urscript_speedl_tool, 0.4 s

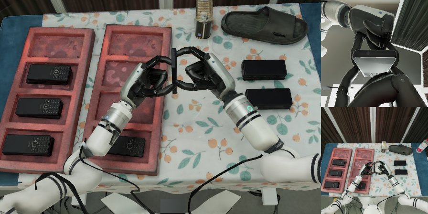R 11 660 411, -85 -53 1, 1 0 100, 65, tips -37 85 126, -51 139 138, -41 82 79, -53 83 61, -69 81 50. L -1 686 413, 74 -67 0, 1 1 100, 53, tips 35 86 122, 58 130 138, 53 77 89, 60 78 64, 75 77 52. Camera 890, -4 90 43, 100 4 0

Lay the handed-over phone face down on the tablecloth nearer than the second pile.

speedl(in_tool([-0.001, 0.002, 0.002, 0.00, 0.00, 0.00]), a=5) # right
rq_move(150) # right
set_thumb([0.000, 0.000, 0.000]) # right
set_index([-0.001, -0.010, 0.000]) # right
set_middle([0.000, 0.000, 0.000]) # right
set_ring([0.000, 0.000, 0.000]) # right
set_little([0.000, 0.000, 0.000]) # right
speedl(in_tool([0.000, 0.000, 0.000, 0.00, -0.01, 0.00]), a=5) # left
rq_move(156) # left
set_thumb([0.000, 0.000, 0.000]) # left
set_index([0.000, 0.000, 0.000]) # left
set_middle([0.000, 0.000, 0.000]) # left
set_ring([0.000, 0.000, 0.000]) # left
set_little([0.000, 0.000, 0.000]) # left
